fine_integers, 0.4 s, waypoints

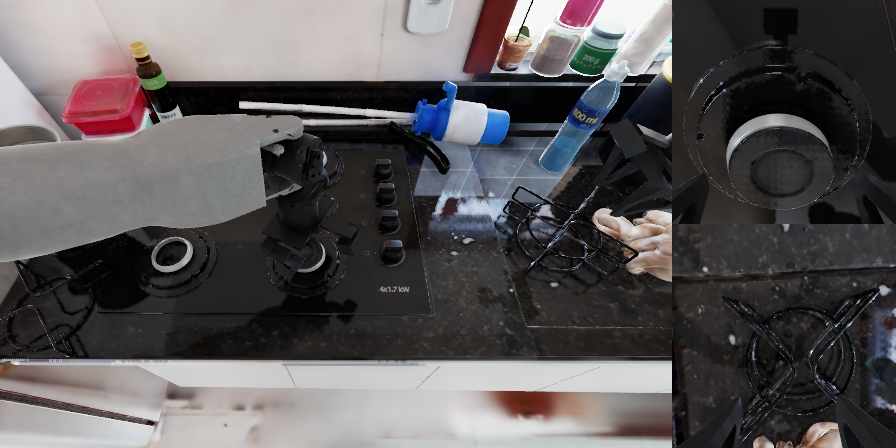R 503 -374 144, 3 34 -94, 100 -6 1, 59. L 463 116 55, -1 1 -100, -89 46 1, 89. Base. Head 0 54. Camera 160 59 542, 59 0 -81, 0 -100 0
50331,-37431,14370,-20956,-19803,-3749,5860,46314,11557,5537,16304,-26840,-142,8908,0,0,0,0,9472

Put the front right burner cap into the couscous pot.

48415,-37290,15727,-20944,-19749,-3795,5974,46324,11499,5003,16315,-26863,-94,9000,0,0,-3,0,9472
